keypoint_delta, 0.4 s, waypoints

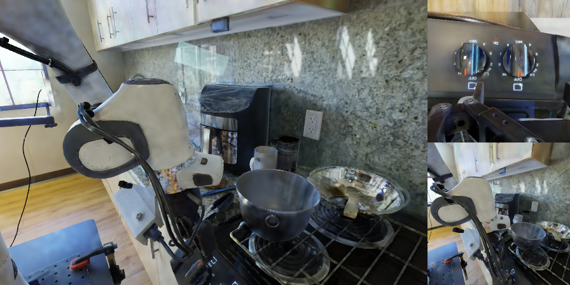R -42 362 351, 16 99 5, -57 6 82, 89. Camera 443, 0 34 94, 100 1 0

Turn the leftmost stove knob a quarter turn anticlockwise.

R492522498487500536534497471
